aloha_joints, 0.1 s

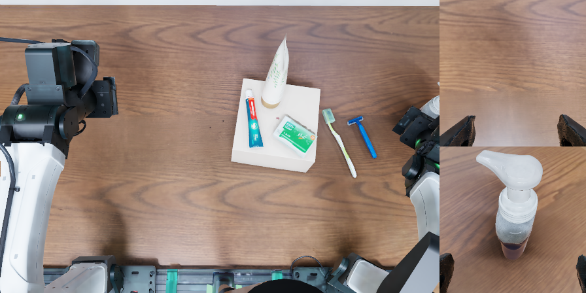R joints -29 79 38 4 3 2, 333 -454 144, 66 -45 -60, -56 -83 1, 91. L joints 0 75 72 -46 2 1, 358 251 253, 64 -1 -77, 0 -100 1, 60. Camera 19 13 895, 33 0 -94, 1 -100 0
[-0.004, 1.308, 1.256, -0.810, 0.028, 0.010, 0.64, -0.510, 1.374, 0.671, 0.067, 0.057, 0.034, 0.97]

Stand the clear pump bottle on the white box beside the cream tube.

[-0.004, 1.308, 1.256, -0.810, 0.028, 0.010, 0.63, -0.512, 1.356, 0.675, 0.066, 0.051, 0.031, 0.97]
